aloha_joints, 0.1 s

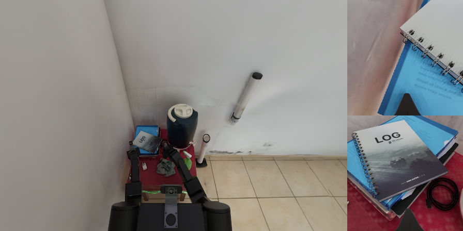R joints -26 -3 27 -90 -13 11 55, 515 71 189, 65 56 -51, 66 -75 3, 0. L joints 21 -5 7 84 -2 13 -62, 540 329 94, 65 26 -72, 37 -93 0, 0. Camera -96 12 1228, 69 -2 -72, 0 -100 3
[0.372, -0.087, 0.123, 1.460, -0.027, 0.232, -1.076, 0.00, -0.461, -0.054, 0.479, -1.564, -0.232, 0.190, 0.955, 0.00]

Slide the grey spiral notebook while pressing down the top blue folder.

[0.370, -0.086, 0.124, 1.453, -0.027, 0.232, -1.084, 0.00, -0.532, -0.060, 0.519, -1.452, -0.285, 0.188, 0.916, 0.00]
